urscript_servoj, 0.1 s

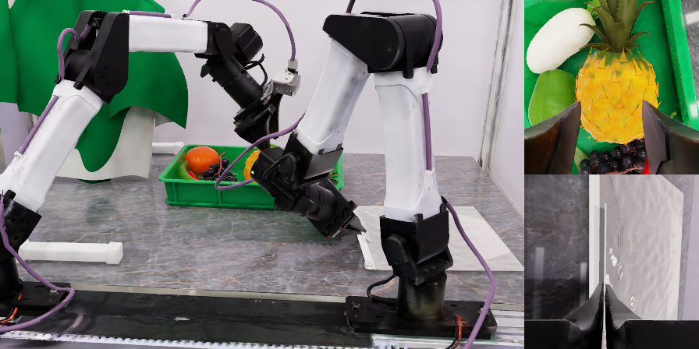R joints 44 101 35 -8 61 9, 272 -237 20, 72 -51 -47, 6 -63 77, 1. L joints -35 134 126 -51 30 67, 429 -67 135, 7 -67 -74, -92 23 -30, 51. Camera -733 -149 489, 93 8 -35, 9 -100 0
servoj([0.7741, 1.7574, 0.6180, -0.1337, 1.0733, 0.1570]) # right
rq_move(251) # right
servoj([-0.6108, 2.3334, 2.2018, -0.8970, 0.5292, 1.1697]) # left
rq_move(100) # left

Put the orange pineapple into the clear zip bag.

servoj([0.7769, 1.7582, 0.6242, -0.1248, 1.0734, 0.1610]) # right
rq_move(255) # right
rq_move(101) # left
